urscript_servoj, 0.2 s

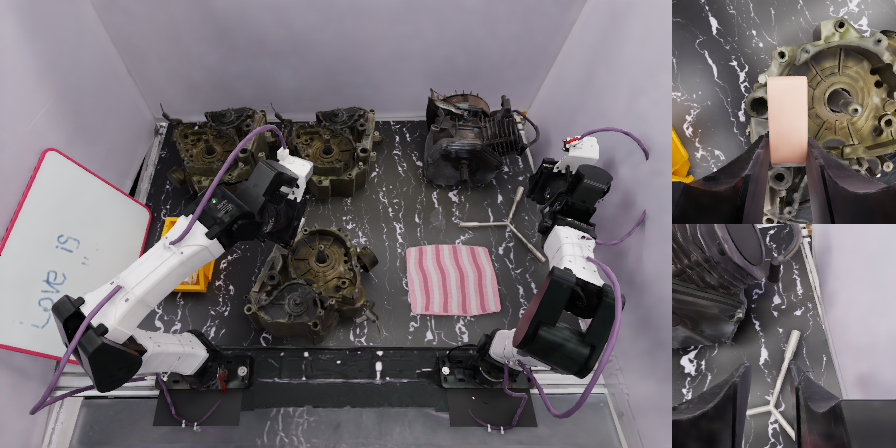R joints -27 77 45 12 -18 -4, 390 -454 188, 94 -14 -32, -15 -99 0, 29. L joints -43 74 77 -57 -11 -14, 236 117 227, 56 -25 -79, -41 -91 0, 25. Camera -183 18 949, 51 0 -86, 0 -100 0
servoj([-0.4762, 1.3487, 0.7909, 0.2077, -0.3202, -0.0761]) # right
rq_move(168) # right
servoj([-0.7453, 1.2842, 1.3373, -0.9922, -0.1964, -0.2427]) # left
rq_move(181) # left

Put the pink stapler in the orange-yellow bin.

servoj([-0.4272, 1.4014, 0.6998, 0.3528, -0.1982, -0.0241]) # right
rq_move(171) # right
servoj([-0.6061, 1.2212, 1.2879, -0.9695, -0.1542, -0.1760]) # left
rq_move(224) # left
